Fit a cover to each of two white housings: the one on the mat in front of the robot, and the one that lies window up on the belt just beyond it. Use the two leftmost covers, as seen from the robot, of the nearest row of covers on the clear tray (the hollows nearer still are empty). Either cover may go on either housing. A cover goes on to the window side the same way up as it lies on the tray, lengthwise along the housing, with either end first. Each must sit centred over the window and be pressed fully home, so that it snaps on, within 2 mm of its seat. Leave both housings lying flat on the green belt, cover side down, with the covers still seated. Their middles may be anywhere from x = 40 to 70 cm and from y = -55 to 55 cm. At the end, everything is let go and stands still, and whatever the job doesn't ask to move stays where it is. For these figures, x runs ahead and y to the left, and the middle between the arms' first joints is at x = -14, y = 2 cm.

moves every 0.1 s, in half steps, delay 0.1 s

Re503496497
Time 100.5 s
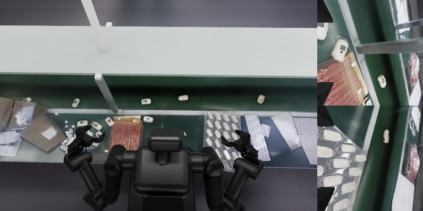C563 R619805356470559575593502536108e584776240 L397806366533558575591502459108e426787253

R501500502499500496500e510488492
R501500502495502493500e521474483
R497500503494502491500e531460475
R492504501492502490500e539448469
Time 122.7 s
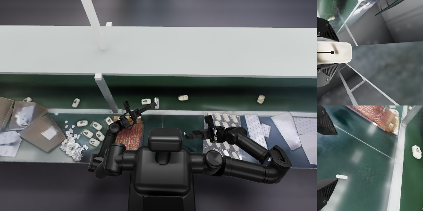C563 R562819350440577520576547546085e639726276 L498771397589473536494414449044e412793296

R658552420494512442500e467498395
R646536423492512447500e463502407
R632524431494512453500e461504419
R613514438495512461500e463504429
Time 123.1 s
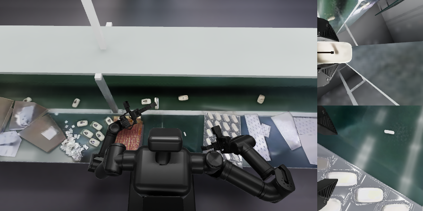C563 R593828334476595519591516538085e633725257 L498771397589473536494414449044e412793296

R590506445495510470500e467504444
R565502459495508476500e474506461
R538498476499504486500e484504476
R514498492e491502488
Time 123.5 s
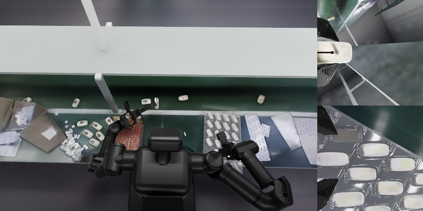C563 R608829325494598517595500533085e628726248 L498771397589473536494414449044e412793296

hold
hold
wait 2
L505504502501500502490e501500504
L524518508499504509490e507504519
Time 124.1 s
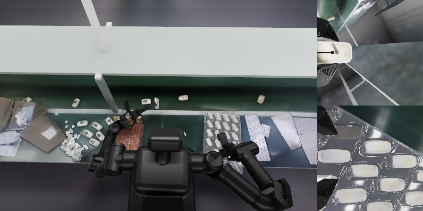C563 R608829325494598517595500532085e627726247 L498772397589473536495414449044e413793298

L552538516496508517490e518506540
L577556521494512524490e526506561
L597570522495516532490e531502578
L608582522497520542490e538496595
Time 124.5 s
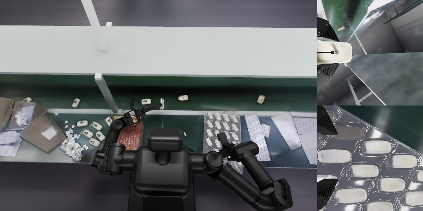C563 R608829325494598517595500532085e627726247 L513784400595491529506412452044e418793308

L610592523501522551490e545488607
L602600524504522559490e547476613
L586606526507522566490e548462616
L559606535511520571490e548450616
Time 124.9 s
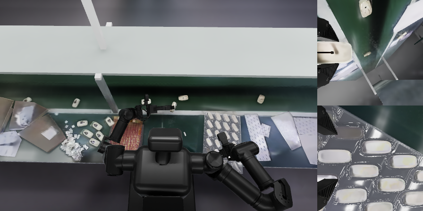C563 R608829325494598517595500532085e627726247 L533806405594532515535422448044e426789328

L525598546517516575490e548438610
L489588560522512577490e543430599
L460568574526510576490e542424589
L438544583526506571490e538424575
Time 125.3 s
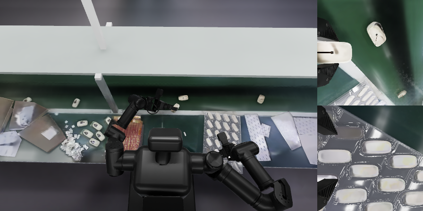C563 R608829325494598517595500532085e627726247 L532826416565575515564458435044e435777348

L426520585525502563490e533428562
L426504579523500553490e525438546
L437494564520498539490e517452532
L460492540511498523490e511472517
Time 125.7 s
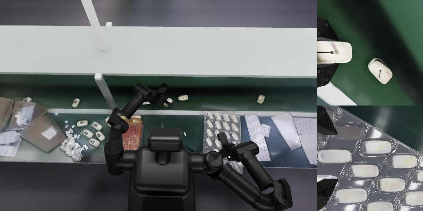C563 R608829325494598517595500532085e627726247 L518828432533590529573495432044e441766358

L482496516504500509490e506488509
L497498503
hold
hold
